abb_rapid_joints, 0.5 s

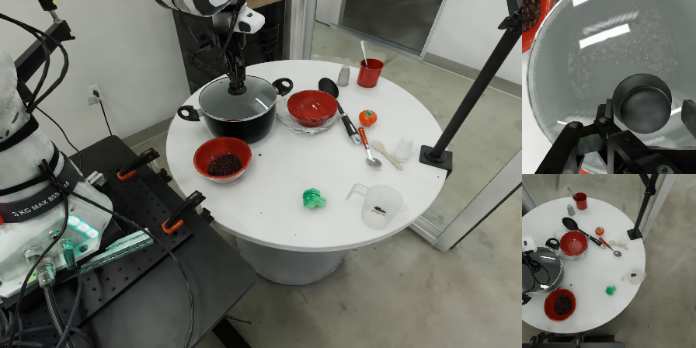R joints 18 27 -6 -126 7 153 32, 540 119 153, -1 2 -100, 43 90 1, 66. Camera 61 -467 594, 45 47 -75, 69 -72 -4
MoveAbsJ [18.4,27.0,-5.9,-125.8,7.1,152.8,32.5], vmax, fine, tool0;
g_MoveTo 66.5;

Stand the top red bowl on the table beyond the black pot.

MoveAbsJ [17.9,25.2,-7.2,-123.9,6.1,148.5,32.0], vmax, fine, tool0;
g_MoveTo 64.9;
